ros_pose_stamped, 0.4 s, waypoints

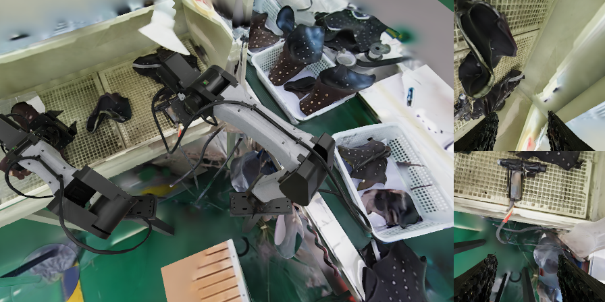R 225 -21 310, 46 23 -86, 54 -84 7, 55. L 245 374 251, 86 2 -51, 41 55 72, 44. Camera -174 -110 880, 42 -1 -91, -4 -100 0
right_pose: {position: {x: 0.2250, y: -0.0210, z: 0.3103}, orientation: {x: -0.922, y: -0.283, z: -0.262, w: 0.043}}
right_gripper: {position: 0.0555}
left_pose: {position: {x: 0.2450, y: 0.3740, z: 0.2511}, orientation: {x: 0.407, y: 0.767, z: 0.242, w: 0.434}}
left_gripper: {position: 0.0445}

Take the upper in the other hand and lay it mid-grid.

right_gripper: {position: 0.0562}
left_pose: {position: {x: 0.2442, y: 0.3658, z: 0.2666}, orientation: {x: 0.423, y: 0.751, z: 0.241, w: 0.447}}
left_gripper: {position: 0.0449}
